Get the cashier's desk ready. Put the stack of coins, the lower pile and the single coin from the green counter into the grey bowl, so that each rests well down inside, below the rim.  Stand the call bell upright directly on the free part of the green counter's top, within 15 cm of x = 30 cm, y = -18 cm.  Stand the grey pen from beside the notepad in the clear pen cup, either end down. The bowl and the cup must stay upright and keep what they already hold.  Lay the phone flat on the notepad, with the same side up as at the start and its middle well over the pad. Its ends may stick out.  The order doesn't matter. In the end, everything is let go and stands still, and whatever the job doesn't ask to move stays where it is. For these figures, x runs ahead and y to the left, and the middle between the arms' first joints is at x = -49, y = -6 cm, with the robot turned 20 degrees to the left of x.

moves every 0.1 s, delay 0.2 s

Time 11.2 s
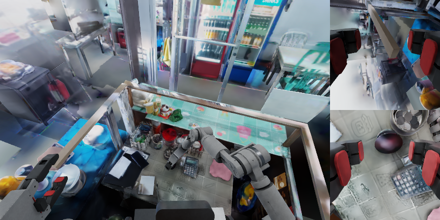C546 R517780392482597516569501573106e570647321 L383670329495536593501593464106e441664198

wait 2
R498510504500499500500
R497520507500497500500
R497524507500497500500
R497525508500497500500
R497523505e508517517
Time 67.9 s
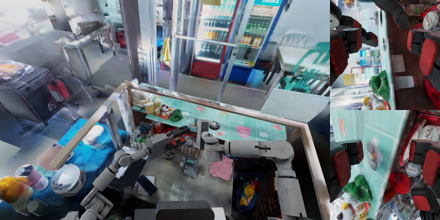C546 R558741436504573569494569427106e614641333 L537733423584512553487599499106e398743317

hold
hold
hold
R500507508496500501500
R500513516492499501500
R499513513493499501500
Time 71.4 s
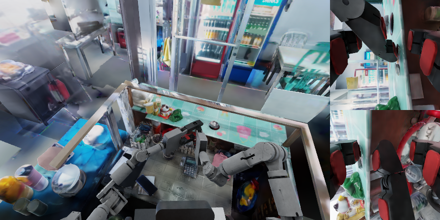C546 R557751433504552586496586448106e601644334 L560729430584510553489599498106e419737325

hold
hold
hold
hold
R500500496 L499500504
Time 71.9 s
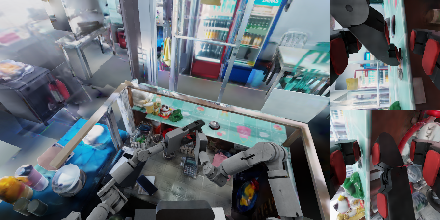C546 R557751433504552586496586448106e601644334 L562728429584510553489599497106e419735326

R500500492 L497500507
R499500491 L498499504
R499499491
R500499491 Le495496504
R500500491 Le494495504
R499500491
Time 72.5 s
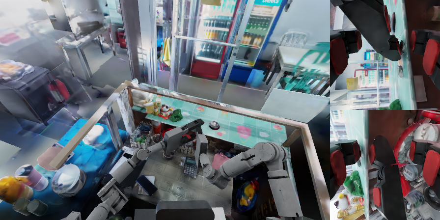C546 R557750429504552586496586448106e600643334 L561728431584510553489599498106e420735326

R499500491
R499500492
R500499492
R500491496
R500484501
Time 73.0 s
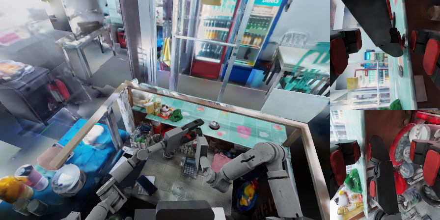C546 R557750425504552586496586449106e600642333 L561728431584510553489599498106e419734327

R499490501 Le495496503
R500496501 Le496496503
hold
hold
hold
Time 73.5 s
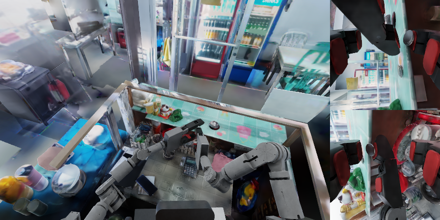C546 R557747424504552585496585448106e600640331 L561728431584510553489599497106e418733327

hold
hold
hold
hold
L498501498
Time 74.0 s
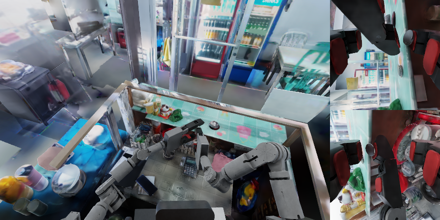C546 R557747424504552585496585448106e600640331 L561728432584510553489599498106e417733328

L495501495
L493501493500499499500
L491502493
L485503491502500499500
L480504489502500498500
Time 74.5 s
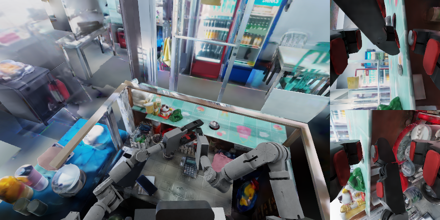C546 R557747424504552585496585448106e600640331 L559728429584509554490600498106e414735326

L475504487501500497500
L471506487502500496500
Re497496496 L469511489502499496500
Re497495496 L466515491501499497500
R498493506499499500500 L466522493500499498500
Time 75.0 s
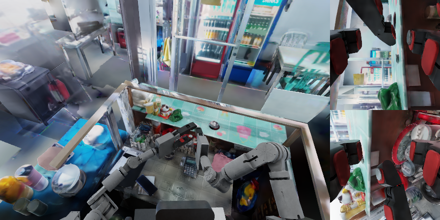C546 R557747424504552585496585448106e601640331 L546729423584502555496600503106e406745317

R497486514 L465524497500498498500
R487490522497499500500 L465527497
R479496528495498500500 L465526496500498499500
R481498526496498500500 L466525496
R482499520497498501500 L464526498500498498500
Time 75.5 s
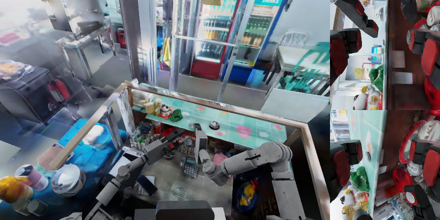C546 R552743433503556583498583444106e602638330 L526741421582498557499600505106e403757298

R491499510 L468526497500498499500e503510476
R497500502 L471527498
L480531500499499501500
L489533501498499502500
L495531503498499503500
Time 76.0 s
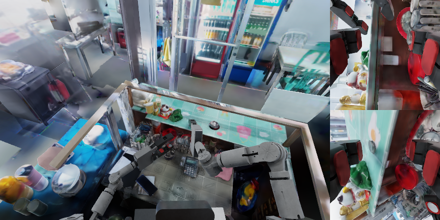C546 R548743438501558581498581442106e601639331 L509755420580498560499600505106e402762288

L501530503498500503500
L501516502
L500504500
hold
hold
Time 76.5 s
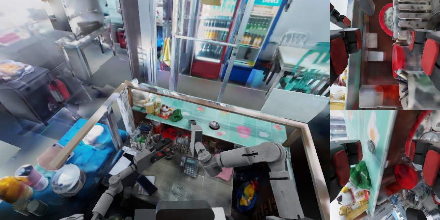C546 R548743438501558581498581442106e601639331 L508767421580503561495600501106e403762287

hold
L502503500499501504500
L504505501499501508500
L505508503500501514500
L506512502500502518500
L508514501500503520500
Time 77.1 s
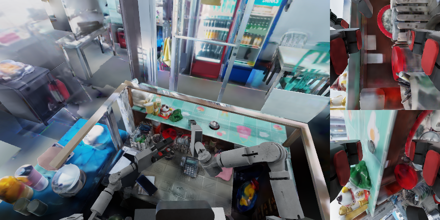C546 R548743438500558581498581442106e601639331 L510768421580510559488599500106e399760291

L506513503501503521500
L507511501503504520500
L506508501503505519500
L504506501503505518500
L504507500503505517500
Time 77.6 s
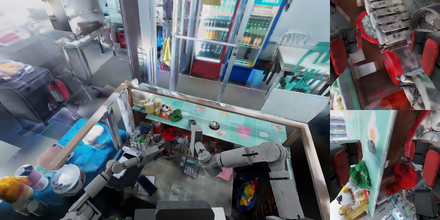C546 R548743438500558581498581442106e601639331 L514776421574540554451587503106e385743312

L504504500502504513500
L503503500501503510500
L501501500501502505500
L500500500
hold
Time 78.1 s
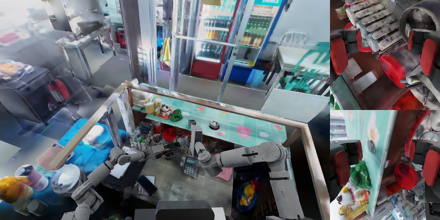C546 R548743438500558581498581442106e601639331 L516778421568554550434574510106e388733323

hold
hold
hold
hold
L499483498500499499500
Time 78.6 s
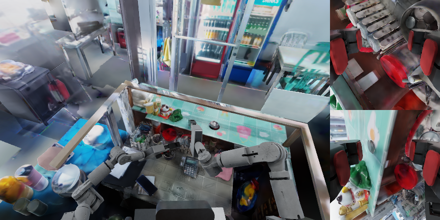C546 R548743438500558581498581442106e601639331 L516778421568553550434574510106e388733323

L500465496501499497500
L500454495503497488500
L501448493505495480500
L503448495503494476500
L507447498502495475500
L516452508496497476500
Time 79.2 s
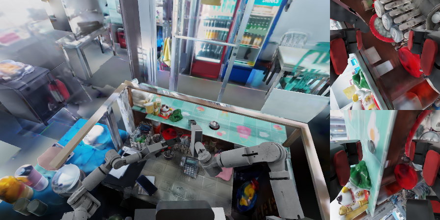C546 R548743438500558581498581442106e601639331 L517754418575533557454588510106e384738317

L524454519492499478500
L523466521491500483500
L522474519492501487500
L513486511495501493500
L503497502e500496504
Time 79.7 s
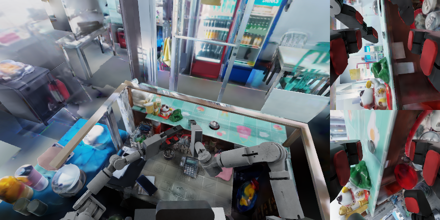C546 R548743438501558581498581442106e601639331 L526735425581511558486599500106e389744314

Le497497502
hold
hold
hold
R500501503495500500500
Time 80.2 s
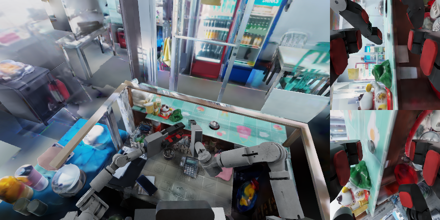C546 R548743438500558581498581442106e602639331 L528732427582510557490599497106e392743316

R500501506491500500500
R501502507488500501500
R502503509486500501500
R501506507489500501500
R500510504492501501500
R500510502496501500500
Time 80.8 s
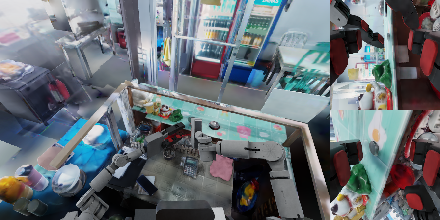C546 R548743442500572570498570428106e604640332 L528732427582510557490599497106e392743316

R500511499
R500507497502500500500
R500505494505500500500
R499504492508500500500
R499504492510500500500
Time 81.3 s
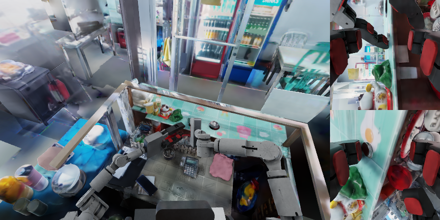C546 R548747442501574567498567426106e603642334 L528732427582510557490599497106e392743316

R499503494511499499500
R499503496511499499500
R499503495511499499500
R499503494511500499500
R498501496507500500500
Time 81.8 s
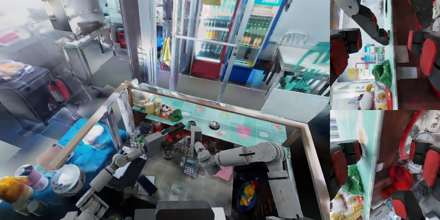C546 R548750438501558581498581442106e599641332 L528732427582510557490599497106e393743316

R498500499
L516497505
L531495509
L538494511
L540493512
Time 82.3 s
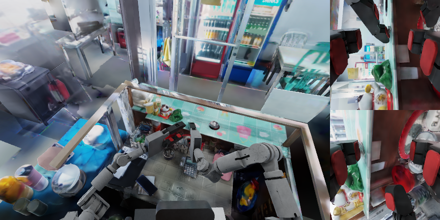C546 R548750437501553585498585447106e595644333 L532732429581510557490599497106e395741318

L535495510
Re506503504 L530498508
Re506504504 L524495505
L517493503
L508495501
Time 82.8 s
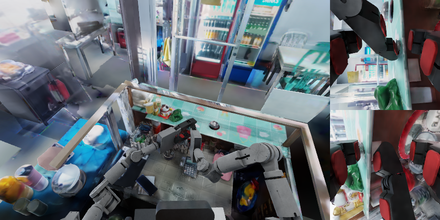C546 R548750437501553585498585447106e596644333 L550729434582510557490599497106e410736325

L501498501
hold
hold
hold
hold
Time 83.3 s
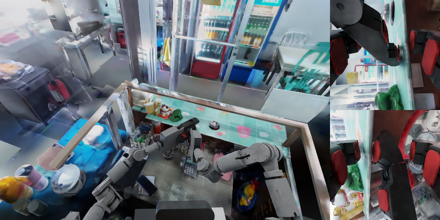C546 R548750437501553585498585447106e596645333 L553729435582510557489599497106e413734327

R502495500
R503490501
R502493497
R501497493
R500498492
R500499491
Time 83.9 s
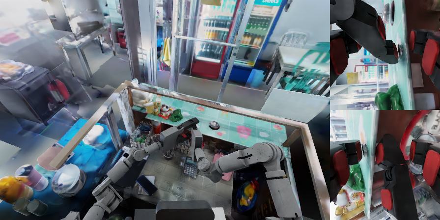C546 R549749436501553585498585447106e598643333 L553729435582510557489599497106e413734327

R500499491
R499499491
R500499491e504501502
R500499492e504501502
R499499492
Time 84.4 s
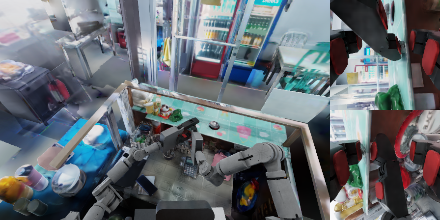C546 R549749430501554584498584446106e597642332 L553729435582510557489599497106e413734327

R500499491
R500496494
R499493497
R499495499
R500498500
